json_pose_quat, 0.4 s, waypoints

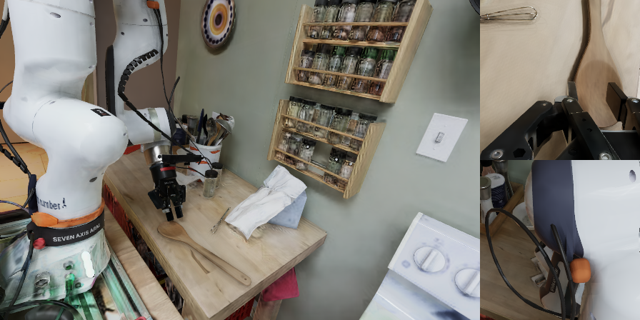R 253 2 41, -1 -64 -77, -95 -24 21, 36. Camera -82 -529 495, 69 63 -36, 71 -68 18
{"arm": {"position": [0.253, 0.002, 0.041], "rotation": [0.280, 0.763, -0.549, 0.194], "gripper": 0.036}}

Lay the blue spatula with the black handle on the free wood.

{"arm": {"position": [0.268, 0.073, 0.169], "rotation": [0.185, 0.713, -0.657, 0.162]}}
